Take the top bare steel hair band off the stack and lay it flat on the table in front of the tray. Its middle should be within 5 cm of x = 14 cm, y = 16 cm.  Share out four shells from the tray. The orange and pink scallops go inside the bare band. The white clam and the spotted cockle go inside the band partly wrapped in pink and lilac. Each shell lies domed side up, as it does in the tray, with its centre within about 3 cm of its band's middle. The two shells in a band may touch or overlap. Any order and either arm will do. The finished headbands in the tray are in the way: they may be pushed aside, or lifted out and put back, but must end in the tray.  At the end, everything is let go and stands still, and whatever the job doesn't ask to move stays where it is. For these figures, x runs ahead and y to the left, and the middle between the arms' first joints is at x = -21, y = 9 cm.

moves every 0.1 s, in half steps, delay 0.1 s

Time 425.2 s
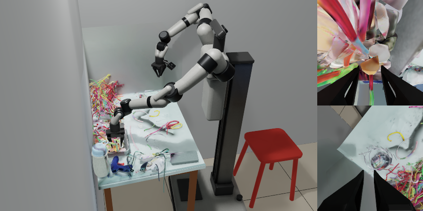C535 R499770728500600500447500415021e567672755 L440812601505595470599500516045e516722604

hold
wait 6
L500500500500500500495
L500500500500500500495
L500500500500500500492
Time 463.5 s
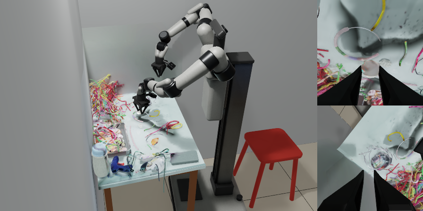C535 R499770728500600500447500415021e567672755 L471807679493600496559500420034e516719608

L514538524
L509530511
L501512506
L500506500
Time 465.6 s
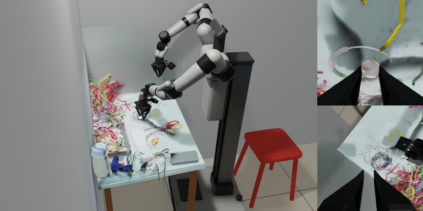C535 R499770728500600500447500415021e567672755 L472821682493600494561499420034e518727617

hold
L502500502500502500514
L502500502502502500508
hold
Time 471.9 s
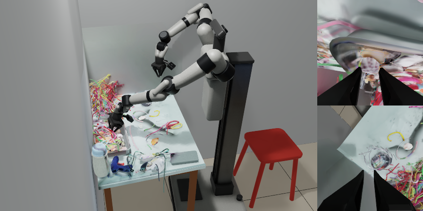C535 R499770728500600500447500415021e567672755 L428817642465593492542508410035e513721618

hold
hold
hold
L502502498500500498495
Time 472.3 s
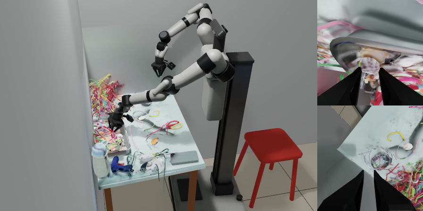C535 R499770728500600500447500415021e567672755 L428817642465593492542508410035e513721618

L502502498500500498495
L502504498498500500495
L502502496498500500492
L500502496498500500495
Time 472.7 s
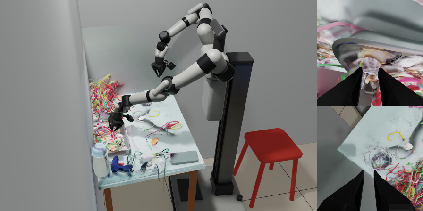C535 R499770728500600500447500415021e567672755 L428817643465593493542508410030e513721618

L500502496500498500492
L500502496500498500495
L500500498500500500495
L500500498500500500506
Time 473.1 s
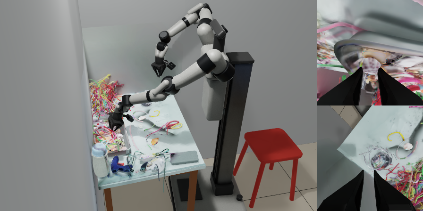C535 R499770728500600500447500415021e567672755 L428817643465593493542508410029e513721619

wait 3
L500496498
L500492496
L498488496
L495486491
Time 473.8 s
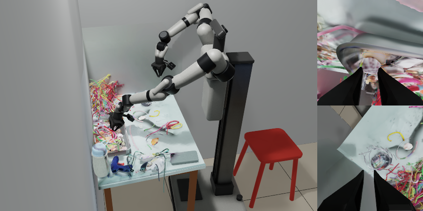C535 R499770728500600500447500415021e567672755 L429817644467594493542508410029e514721618

L491486491
L487486489
L487488491
L487488491
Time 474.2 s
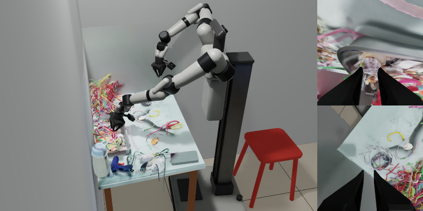C535 R499770728500600500447500415021e567672755 L430817643467594493542508410029e514720618

L487488491
L487488491
L491490491
L491490493
L494492499
L498496504
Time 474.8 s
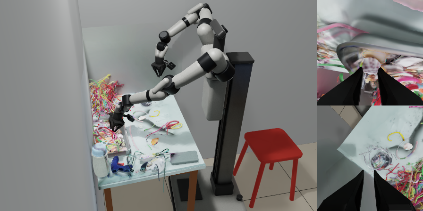C535 R499770728500600500447500415021e567672755 L429816642466594492542508410029e514720618

L500498504
L502500504
L502500504
L500500504
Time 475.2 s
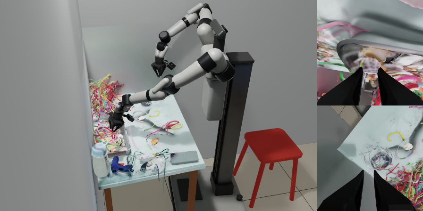C535 R499770728500600500447500415021e567672755 L429816642466594492542508410029e514720618

hold
hold
hold
hold
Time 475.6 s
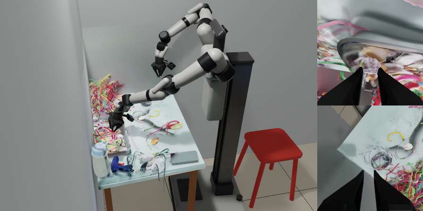C535 R499770728500600500447500415021e567672755 L428816642466594492542508410029e514719617

L504492500
L504480500
L500452502
L498432500
L526444535
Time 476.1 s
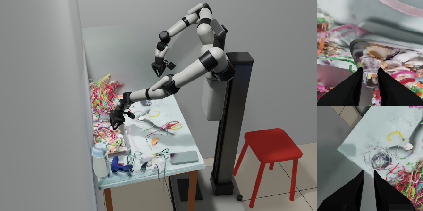C535 R499770728500600500447500415021e567672755 L430808645466594494542509410029e514716612

L553464564498502502500
L580490597498506498500
L583500606498506500500
L583502610
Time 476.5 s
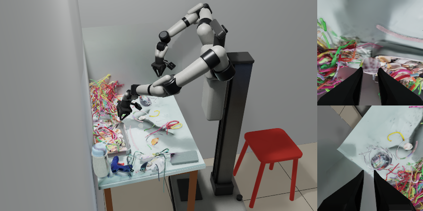C535 R499770728500600500447500415021e567672755 L443804661465593492540508409029e515714608

L590506620502506500500
L586512614502506498500
L580520601500506498500
L553530568
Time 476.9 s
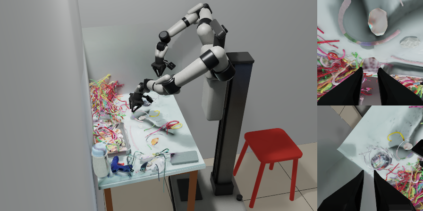C535 R499770728500600500447500415021e567672755 L459806683464593494537508408029e515718614

L537542546
L516538518
L508532505
L502516502
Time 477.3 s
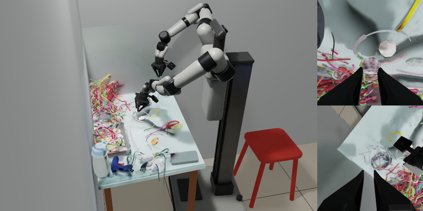C535 R499770728500600500447500415021e567672755 L464813688465593494537507407029e516722619

L503506506
L502500504
hold
hold
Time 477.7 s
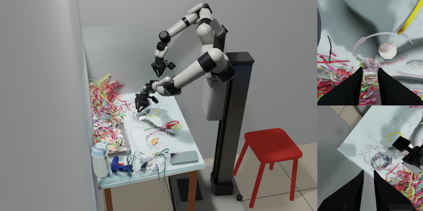C535 R499770728500600500447500415021e567672755 L464813689465593494537508407029e517723620

L500506502500508500500
L502512504500514500500
L502524500500520498500
L502532500500524498500
L500528498498516498500
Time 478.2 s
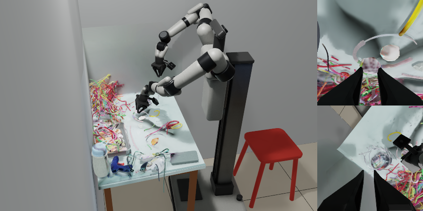C535 R499770728500600500447500415021e567672755 L464817690464593499524509403029e517724620

L502522500
L504512504
L506510505
L502506500
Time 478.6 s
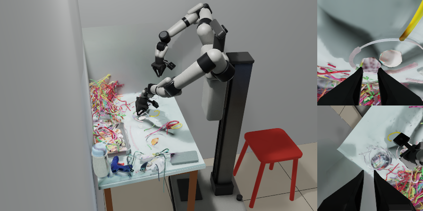C535 R499770728500600500447500415021e567672755 L464820690465594500522508403029e517725622

L502504498
L502502500500500500514
L502502500500500500508
hold
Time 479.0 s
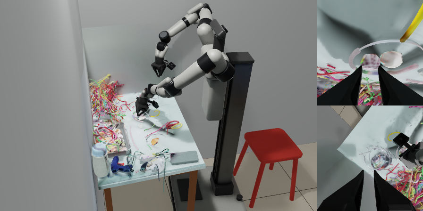C535 R499770728500600500447500415021e567672755 L464820690465594499522508403039e517725622

hold
hold
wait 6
L500492500
L500484500
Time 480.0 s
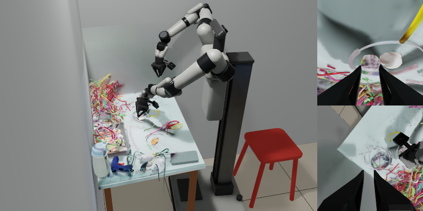C535 R499770728500600500447500415021e567672755 L464820690465594500522508403037e517724621

L500456496
L494432485
L482416446498496498508
L475410411499492494508
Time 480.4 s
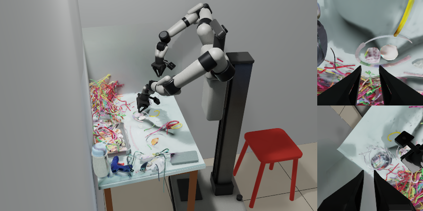C535 R499770728500600500447500415021e567672755 L466809690467594503521510403040e516718614

L466438368495488491500
L466468353495488489500
L470488352497488490500
L473494356499490490500
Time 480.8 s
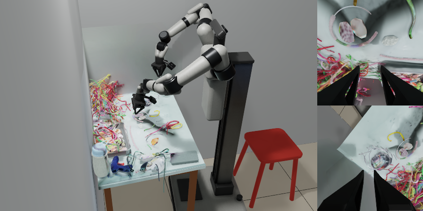C535 R499770728500600500447500415021e567672755 L461801663474596498528506404044e517708599

L473492362499490490500
L473492362499490488500
L469494358499488488500
L468494354499488490500
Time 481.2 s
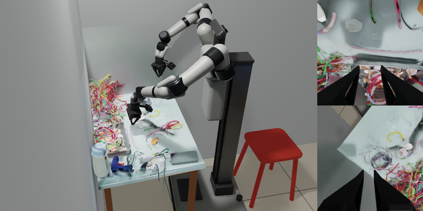C535 R499770728500600500447500415021e567672755 L457801637483598497534503406044e521704588

L471494358501488490500
L473494362501488490500
L477502379499490492500
L487514398499492490500
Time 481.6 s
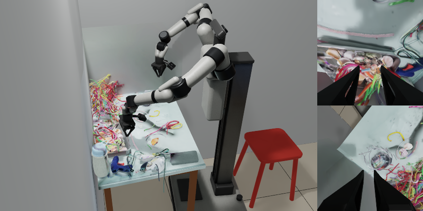C535 R499770728500600500447500415021e567672755 L451801609489599496541500409044e523704583

L494532441501496494500
L495542475
L502538504
L501526506
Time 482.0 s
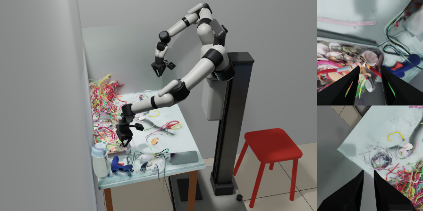C535 R499770728500600500447500415021e567672755 L451808600492600495542499409044e522707584

L498508500
hold
L498496502
L496496502
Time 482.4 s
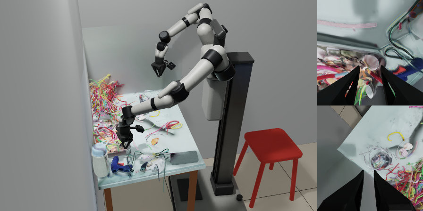C535 R499770728500600500447500415021e567672755 L451810600492600495542499409044e522709585

L496496502
hold
hold
hold
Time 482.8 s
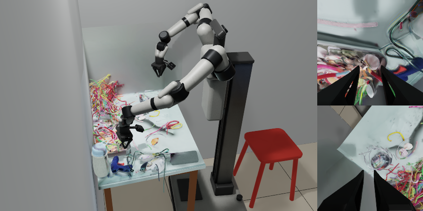C535 R499770728500600500447500415021e567672755 L450809600492600496542499409044e522710586

L500506500
L500512500
L502524500
L502530500
L504530502
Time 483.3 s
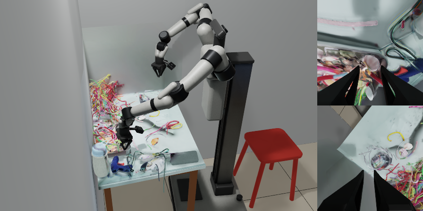C535 R499770728500600500447500415021e567672755 L450812600491600496542500409044e521711587

L506526503
L506518501
L504512498
L502508498
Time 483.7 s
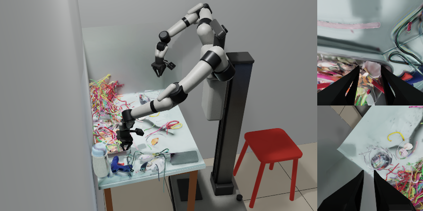C535 R499770728500600500447500415021e567672755 L450816600491600496542500409044e520714588

L502506498
L504504498
L504502498
L504502498
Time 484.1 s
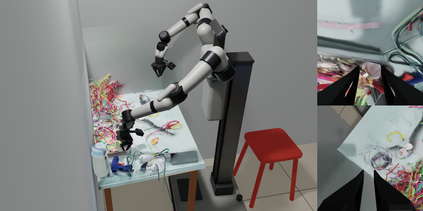C535 R499770728500600500447500415021e567672755 L450816601492600496542500409044e520714589

hold
hold
hold
hold
L502504498
L502506498
L502506498
L502504500
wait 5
L500502500500500498495
L500502500500500498495
L500502500500500500492
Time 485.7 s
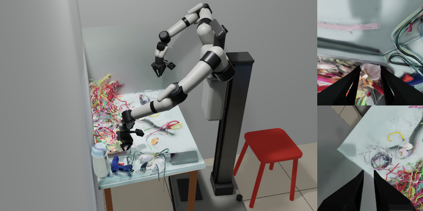C535 R499770728500600500447500415021e567672755 L450817600492600496542499409039e520714589

L500500502500500500492
L500500502500500500492
L498498502500500500492
L498498502500500500495
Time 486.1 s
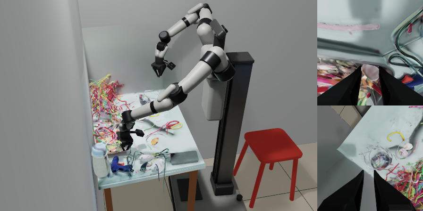C535 R499770728500600500447500415021e567672755 L451817600492600496542499409035e520715589

L498498500500500500495
L498498500502500500506
hold
hold
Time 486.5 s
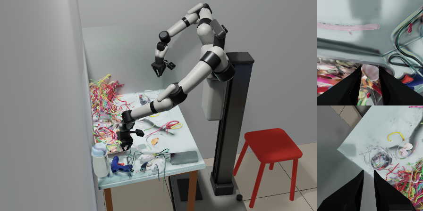C535 R499770728500600500447500415021e567672755 L451817600492600496542499409035e520715589

hold
L498490500
L498484500
L498472502
L498464504
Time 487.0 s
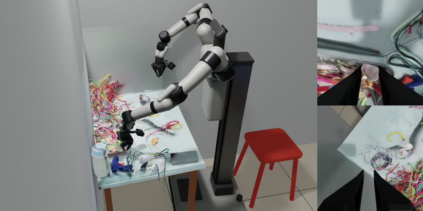C535 R499770728500600500447500415021e567672755 L452816601493600498542501409034e521713587

L502444504
L508428503
L543442515
L576464526496496504500
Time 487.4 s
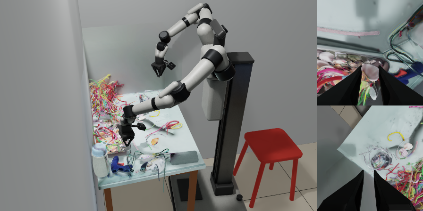C535 R499770728500600500447500415021e567672755 L455805604492600498542501409034e525706581

L612488540
L622494543
L622494545
L619494549498496500500
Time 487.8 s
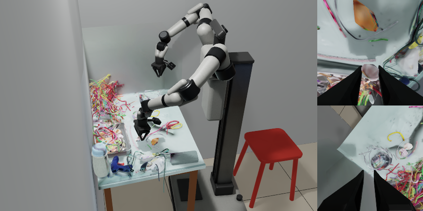C535 R499770728500600500447500415021e567672755 L480806615492600497543501410034e534699571

L610502544
L598508541
L566522525
L544534519
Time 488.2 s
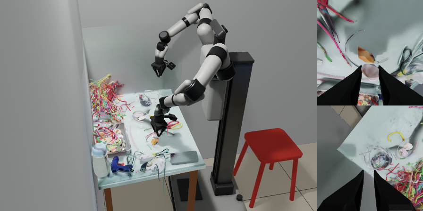C535 R499770728500600500447500415021e567672755 L500808624493600497544500410034e538698568

L523532509
L517524510
L502510502
hold
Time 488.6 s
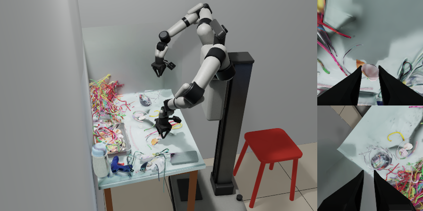C535 R499770728500600500447500415021e567672755 L503813625493600496544499410034e538701569

hold
hold
L502506502
L502512502
L504524502
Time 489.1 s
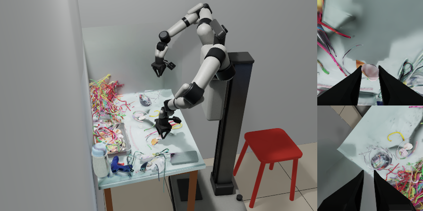C535 R499770728500600500447500415021e567672755 L503814625493600496544499410034e537702569

L506532503
L506530503
L504522504
L500514502
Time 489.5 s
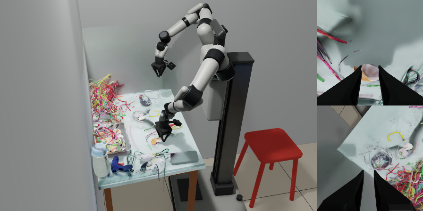C535 R499770728500600500447500415021e567672755 L504819625493600496544499410034e536706570

L500508502
hold
hold
L498500500500498500514
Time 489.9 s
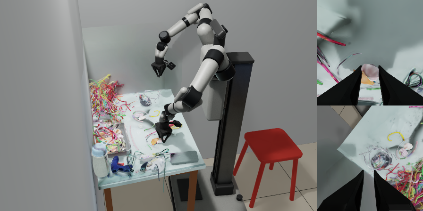C535 R499770728500600500447500415021e567672755 L504821625493600496544499410034e536707570

L498500500500498500508
hold
hold
hold
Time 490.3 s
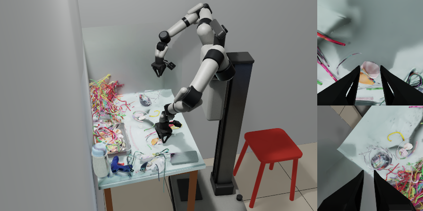C535 R499770728500600500447500415021e567672755 L504821625493600495544499410042e536707570

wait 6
L500492502
L500484500
L500456500
L498432498
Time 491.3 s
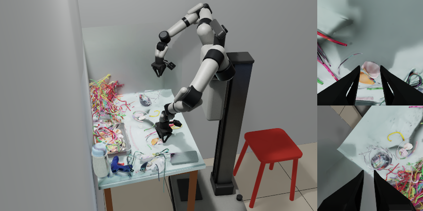C535 R499770728500600500447500415021e567672755 L505818626494600496545499411042e537704569

L502404496
L510386497
L510406497
L505438494
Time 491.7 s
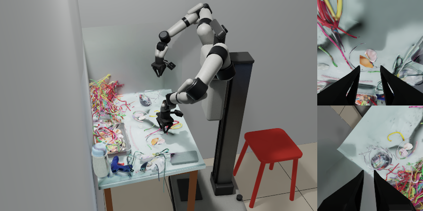C535 R499770728500600500447500415021e567672755 L505798627493600497545500411042e541693566

L507472495
L508488501
L506496499
L506496499
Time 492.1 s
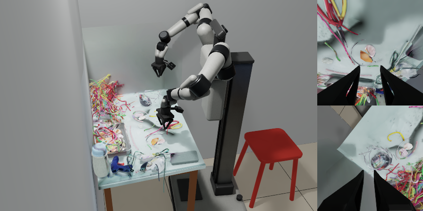C535 R499770728500600500447500415021e567672755 L506796626493600496546500411042e544689566

L506496499
L504498500
hold
hold
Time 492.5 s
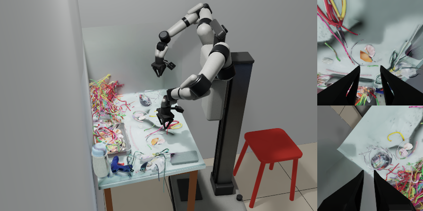C535 R499770728500600500447500415021e567672755 L506795626493600496545499411042e544689565

hold
hold
hold
hold
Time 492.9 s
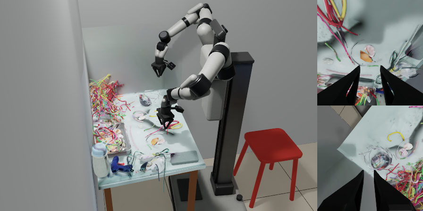C535 R499770728500600500447500415021e567672755 L506795626493600496545499411042e544689565

hold
hold
hold
hold
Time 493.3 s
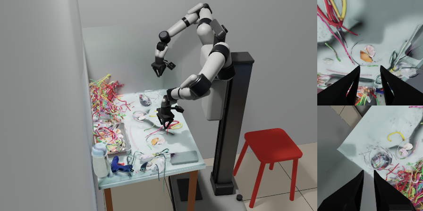C535 R499770728500600500447500415021e567672755 L506795626493600496545499411042e544689565

hold
hold
hold
hold
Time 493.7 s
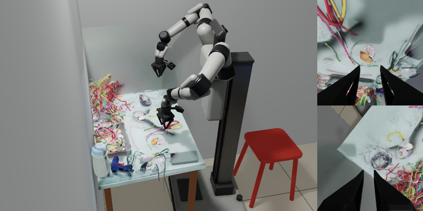C535 R499770728500600500447500415021e567672755 L506795626493600496545499411042e544689565

done
